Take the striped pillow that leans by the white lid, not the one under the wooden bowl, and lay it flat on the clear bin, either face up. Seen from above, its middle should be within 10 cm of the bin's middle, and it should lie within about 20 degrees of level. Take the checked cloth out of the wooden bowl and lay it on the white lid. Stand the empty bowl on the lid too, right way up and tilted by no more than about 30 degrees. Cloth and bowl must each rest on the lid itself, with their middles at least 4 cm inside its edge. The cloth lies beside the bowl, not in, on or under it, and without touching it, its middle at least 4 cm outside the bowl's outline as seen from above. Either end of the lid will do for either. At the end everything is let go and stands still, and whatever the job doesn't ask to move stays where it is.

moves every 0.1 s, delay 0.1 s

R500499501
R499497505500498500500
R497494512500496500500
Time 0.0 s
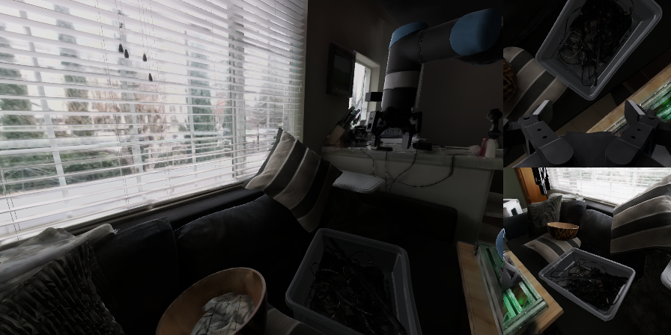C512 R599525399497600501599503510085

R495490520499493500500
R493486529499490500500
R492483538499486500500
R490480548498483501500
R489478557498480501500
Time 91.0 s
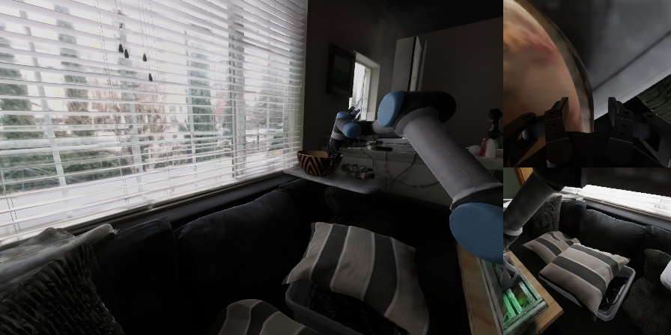C512 R622567569492595531511532406048

R505454483500500500505
R506448478500500500505
R507442472500500500517
R507439466500500500517
R507436462500500500526
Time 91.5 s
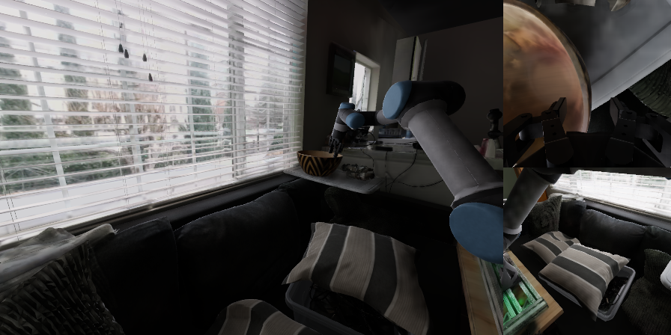C512 R623552563492595531511532406053

R508435459500500500525
R507442462500500500521
R506450466500500500520
R505465476500500500508
R503478484500500500507
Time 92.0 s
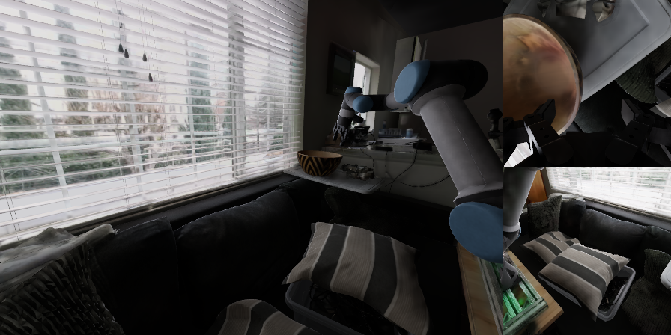C512 R625535553492595531511532406081

R502488491
R501495495
R501498498
hold
hold
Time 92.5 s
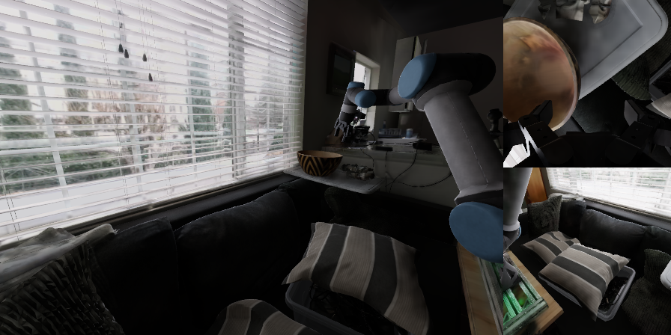C512 R626531550492595531511532406085

hold
hold
hold
hold
hold
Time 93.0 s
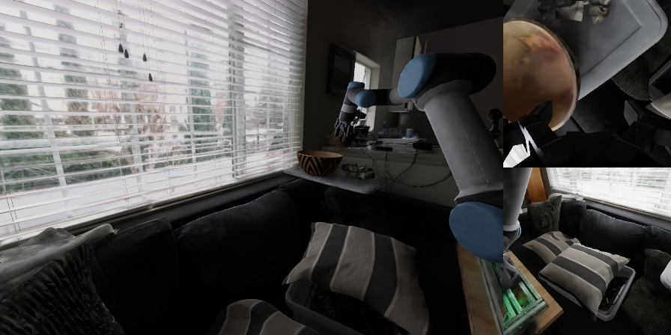C512 R626531550492595531511532406085

hold
hold
hold
hold
hold
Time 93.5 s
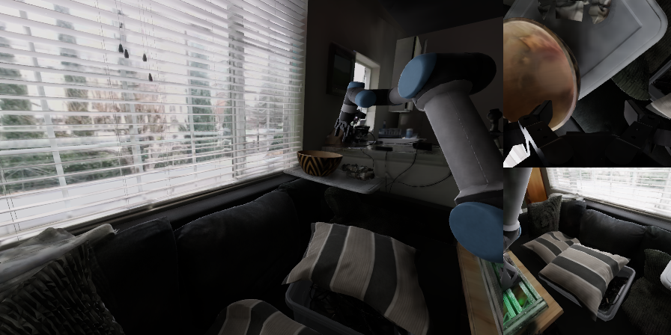C512 R626531550492595531511532406085

done
